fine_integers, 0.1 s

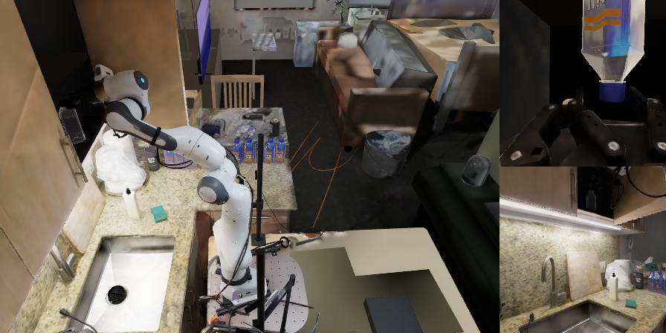R 585 -290 978, 90 -28 -32, 29 96 -2, 54. Camera 17 964 1626, -7 -77 -63, -100 10 0
58480,-28980,97797,2643,18892,-2204,5362

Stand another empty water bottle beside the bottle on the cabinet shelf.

53951,-27130,97261,2649,18914,-1853,5305
